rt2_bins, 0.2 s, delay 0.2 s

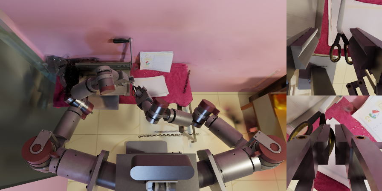R 426 70 148, 70 20 -69, 56 -76 35, 6. L 447 135 187, 23 -24 -94, 17 -94 28, 42. Camera 21 52 1181, 33 -1 -94, 0 -100 1

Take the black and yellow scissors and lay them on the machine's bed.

0 127 129 129 128 127 128 255 129 129 128 128 128 128 121
